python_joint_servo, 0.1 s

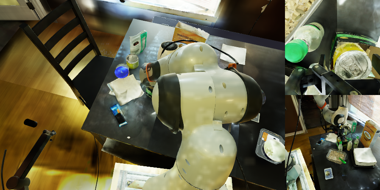R joints 3 22 5 -129 -3 149 23, 529 79 124, -3 0 -100, 20 98 -1, 81. Camera 8 126 1035, 46 6 -89, 12 -99 0
arm.servo_j([0.053, 0.380, 0.087, -2.251, -0.060, 2.597, 0.405])
arm.gripper.move(0.081)

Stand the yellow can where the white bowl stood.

arm.servo_j([0.050, 0.382, 0.089, -2.259, -0.058, 2.632, 0.402])
arm.gripper.move(0.080)
